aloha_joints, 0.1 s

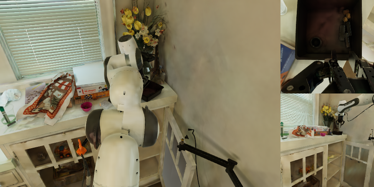R joints -40 43 6 -53 -20 116 -131, 645 -543 131, 13 -37 -92, -98 -21 -5, 28. Camera -123 -2 718, 67 -46 -58, -57 -82 0
[-0.697, 0.753, 0.110, -0.931, -0.345, 2.024, -2.284, 0.32]

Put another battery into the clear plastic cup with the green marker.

[-0.600, 0.832, -0.017, -0.914, -0.524, 2.103, -2.127, 0.32]
